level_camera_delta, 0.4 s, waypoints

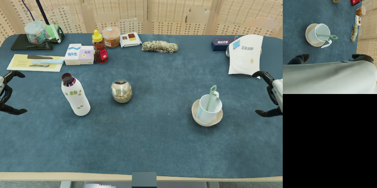R 331 484 334, -46 72 51, -14 -63 76, 95, tips -17 72 139, -22 153 142, -35 75 101, -46 77 80, -64 76 77. L -375 511 358, 54 72 44, -12 -46 88, 96, tips 5 68 143, 14 154 145, 28 73 100, 37 82 77, 52 86 66. Camera 715, -1 82 57, 100 1 0

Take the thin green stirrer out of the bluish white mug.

R479525530456504521448t502516488i497480501
